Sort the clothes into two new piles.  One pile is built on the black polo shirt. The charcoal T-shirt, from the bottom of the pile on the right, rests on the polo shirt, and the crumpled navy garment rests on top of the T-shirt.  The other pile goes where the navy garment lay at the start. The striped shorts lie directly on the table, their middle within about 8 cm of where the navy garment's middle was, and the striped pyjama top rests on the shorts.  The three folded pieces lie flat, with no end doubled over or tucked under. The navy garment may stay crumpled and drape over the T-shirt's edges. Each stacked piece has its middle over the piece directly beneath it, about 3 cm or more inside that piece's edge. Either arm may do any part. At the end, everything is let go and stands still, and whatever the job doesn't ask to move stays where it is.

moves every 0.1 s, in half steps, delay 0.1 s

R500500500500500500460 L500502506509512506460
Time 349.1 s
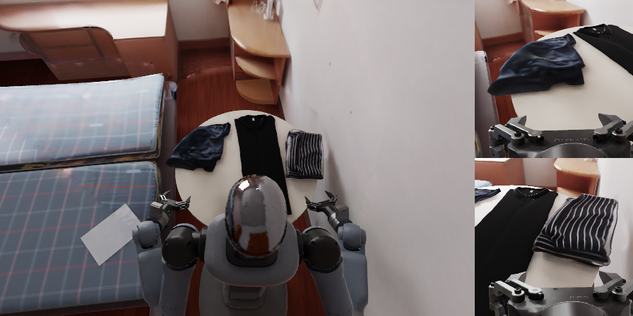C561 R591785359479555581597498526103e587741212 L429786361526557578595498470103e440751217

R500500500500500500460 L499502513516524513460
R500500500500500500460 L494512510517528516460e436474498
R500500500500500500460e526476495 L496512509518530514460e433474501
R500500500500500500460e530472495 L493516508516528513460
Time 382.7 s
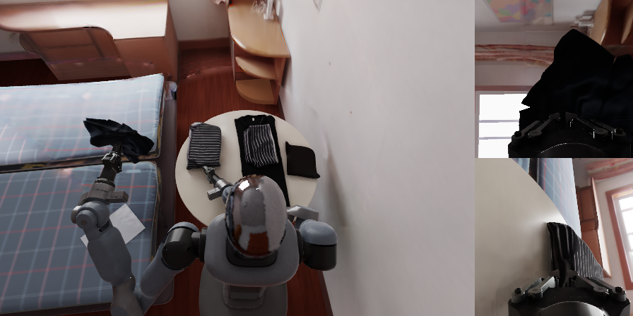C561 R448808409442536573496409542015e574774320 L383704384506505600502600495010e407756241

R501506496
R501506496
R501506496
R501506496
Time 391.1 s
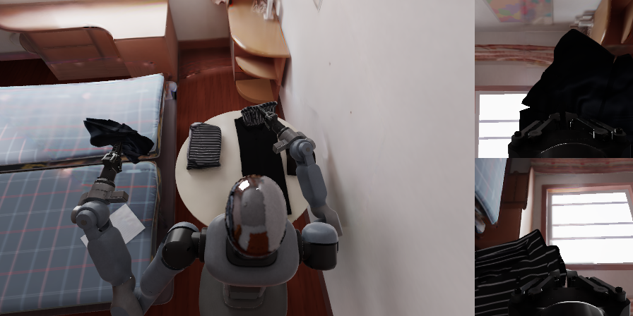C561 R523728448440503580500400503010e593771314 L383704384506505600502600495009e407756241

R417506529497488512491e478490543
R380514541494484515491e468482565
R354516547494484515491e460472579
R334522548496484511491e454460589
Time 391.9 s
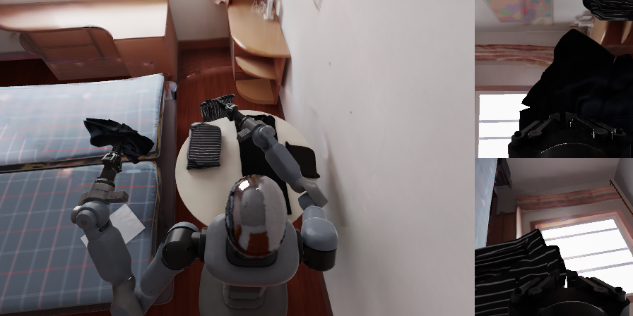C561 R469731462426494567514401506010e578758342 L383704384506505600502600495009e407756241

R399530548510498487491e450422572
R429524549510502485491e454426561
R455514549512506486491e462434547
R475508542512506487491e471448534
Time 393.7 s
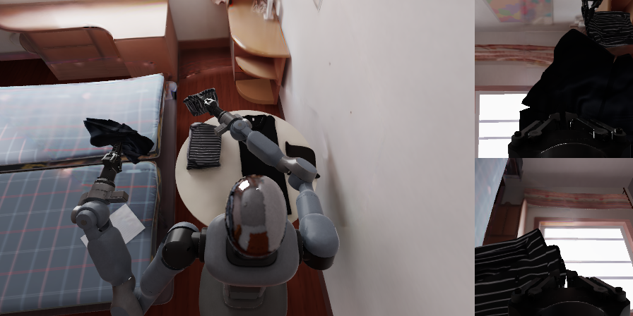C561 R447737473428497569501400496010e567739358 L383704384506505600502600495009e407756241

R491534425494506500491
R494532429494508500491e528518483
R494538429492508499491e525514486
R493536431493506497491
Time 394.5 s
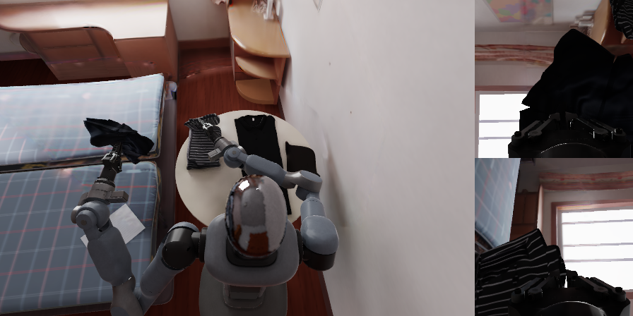C561 R447754447438507578498400507010e575750350 L383704384506505600502600495009e407756241

R498548441487506499491
R497552443490506498492
R496554445490506498492e488546459
R496560445486508499491e484552453
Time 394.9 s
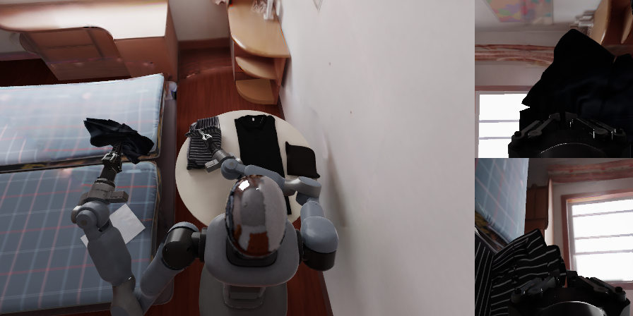C561 R448764436442513581498401515010e575756345 L383704384506505600502600495009e407756241

R497560447485506500492
R496558451487504501492
R499562454486504499492e487540452
R498564456486502499492e485544447
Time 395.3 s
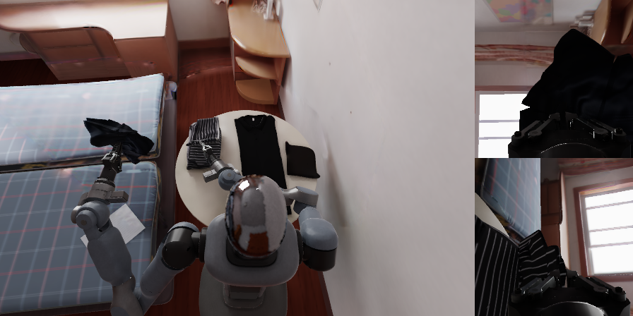C561 R448776427446521582498403524010e573764337 L383704384506505600502600495009e407756241

R497564460482502501491
R500568463483502500491
R499568465483500500491
R500574468483500500491e487532447
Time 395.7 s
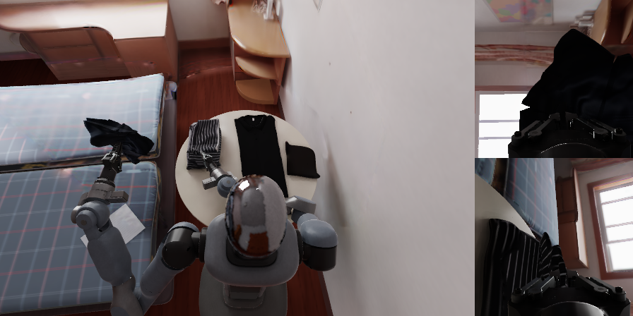C561 R448788419447530579499406535010e571770328 L383704384506505600502600495009e407756241

R500576468483500500491e483534441
R500552478487500499514
R500520494496500499513
R499502502500500500511
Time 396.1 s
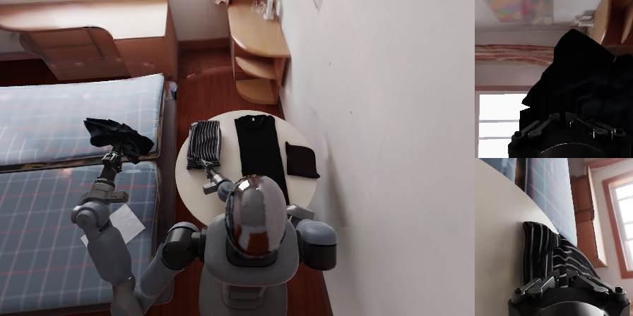C561 R448799414447537576499410543015e569774321 L383704384506505600502600495009e407756241

hold
R500504500
R499504497
R499504497
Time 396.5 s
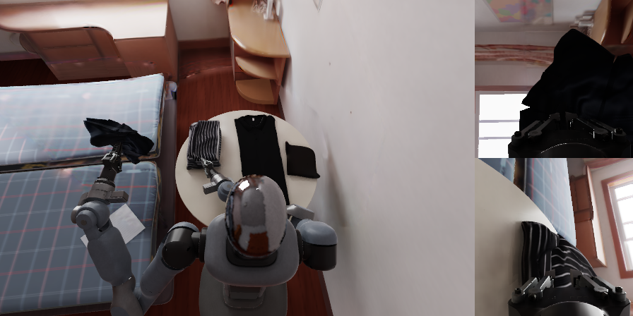C561 R448799414447537577499410543022e569774321 L383704384506505600502600495009e407756241

R504458489
R512412481
R510374480
R511374477e481516471
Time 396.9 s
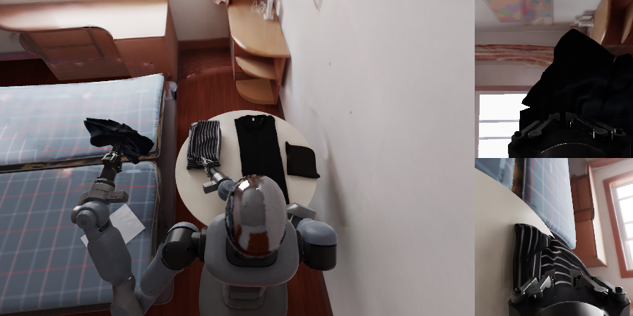C561 R450790412448538576497410544022e570774321 L383704384506505600502600495009e407756241

R507424483e484514476
R499470491
R501500498
hold
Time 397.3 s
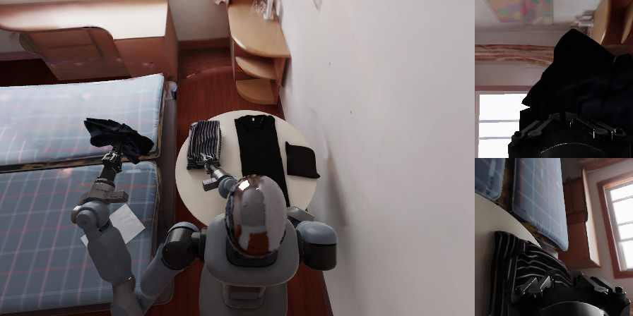C561 R451777410447537576499410543022e568776318 L383704384506505600502600495009e407756241

hold
R506502502e503500499
R517510507493502501500e506504491
R536522512488504504500e511508478
R555530518483504504500e520512467
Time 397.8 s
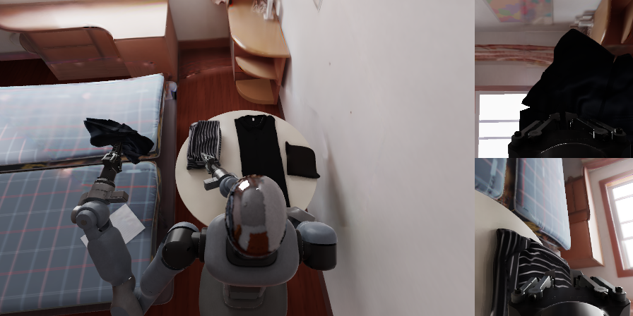C561 R453779410447539576500411546022e569776317 L383704384506505600502600495009e407756241

R578542520478504506500e526514457
R594544523477506508500e530514447
R615550520475508507500e533514438
R630552513475508509500e536512431
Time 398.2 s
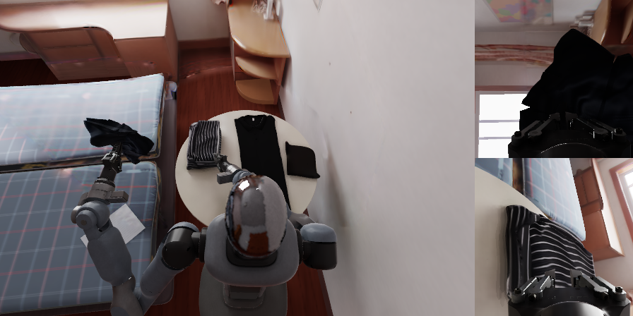C561 R469787414448548570505419559022e575779307 L383704384506505600502600495009e407756241

R648550507477510510500e540510426
R664548499477510508500e543504420
R672542489481508505500e542500418
R682534482486508503500e542494416
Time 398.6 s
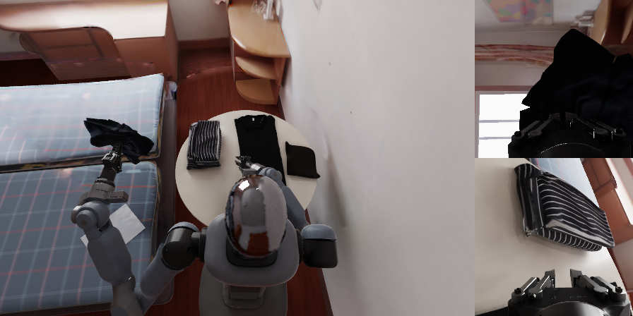C561 R500798414448556564513431571022e583780292 L383704384506505600502600495009e407756241

R684526470488508502500e545490415
R689516459492508499500e544484416
R685504451494506493500e543480418
R676496443497504490500e540476426
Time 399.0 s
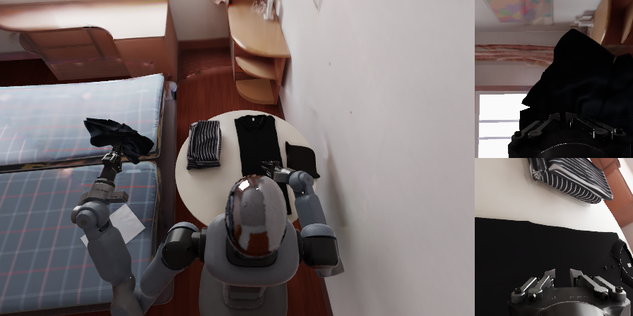C561 R537802407450561561516437576022e591778276 L383704384506505600502600495009e407756241

R664486440498502488500e537472429
R649482439499500487500e534470436
R633474443502498484500e533470444
R615474445500498483500e528472451
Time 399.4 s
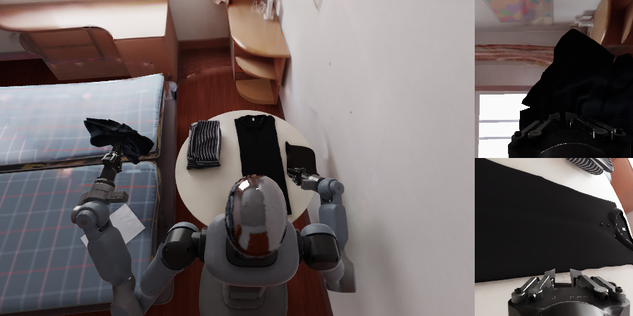C561 R569799395455566561510436576022e599772263 L383704384506505600502600495009e407756241

R595474452500498485500e523474460
R573476462501498487500e517478468
R550482471502498490500e512484475
R529488481e507490483
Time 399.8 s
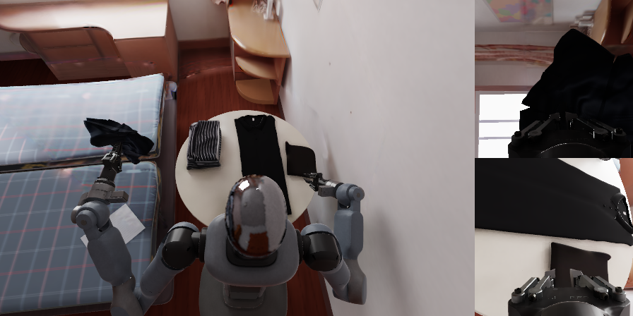C561 R587794386461570560502435576022e603768255 L383704384506505600502600495009e407756241

R510496491e503496493
hold
hold
hold
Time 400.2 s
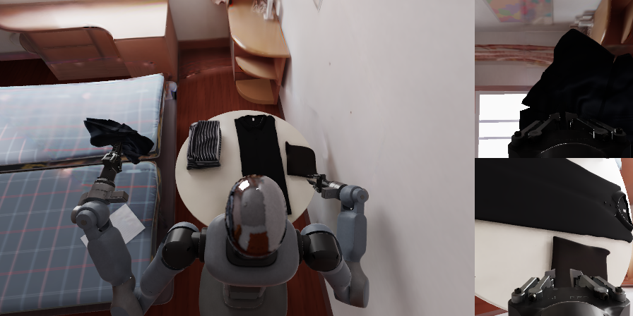C561 R589793385462570560501435576022e604767254 L383704384506505600502600495009e407756241

hold
R499526514
R499552530
R500552526
R500552526e506502517
R502554529e505504519
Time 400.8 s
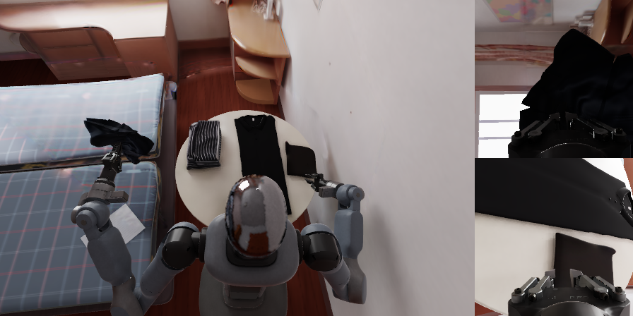C561 R589801389462570561501435576022e603768256 L383704384506505600502600495009e407756241

R502554522
R502534527
R503522531
R503514529
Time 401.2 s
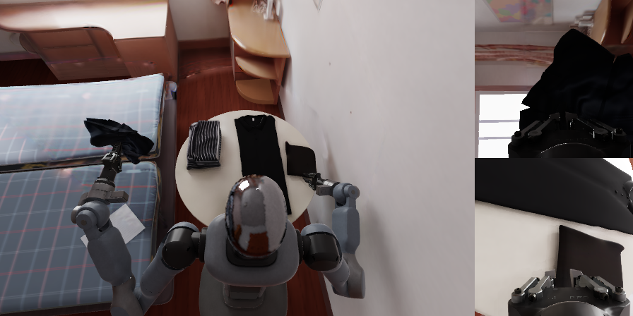C561 R589809395462570560501435576022e604769260 L383704384506505600502600495009e407756241

R503510520
R501506518
R502506516
R503506514
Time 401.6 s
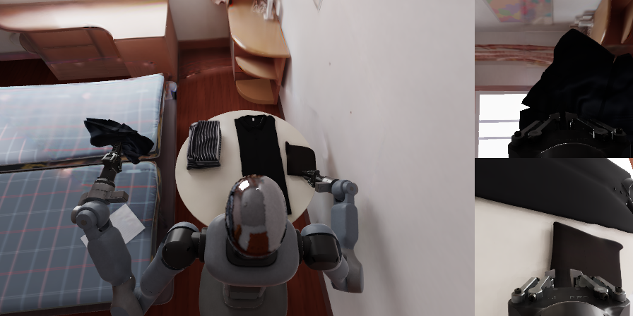C561 R589811399462570560501435576022e604770264 L383704384506505600502600495009e407756241

R503506510
R503502510
R503502510
R503502510498500499479
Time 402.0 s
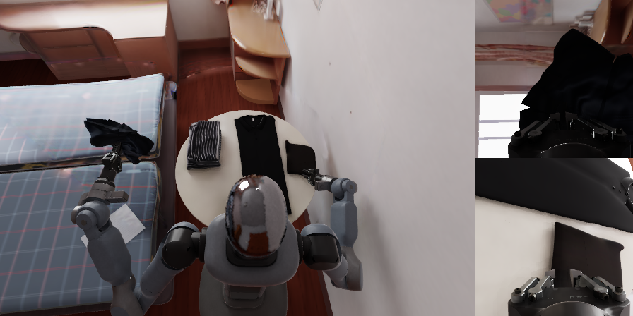C561 R589811401462570561501435576022e604771266 L383704384506505600502600495009e407756241

R503504510498500499479
R503502508500502500487
R504502501500502500491
R502502501500500500491
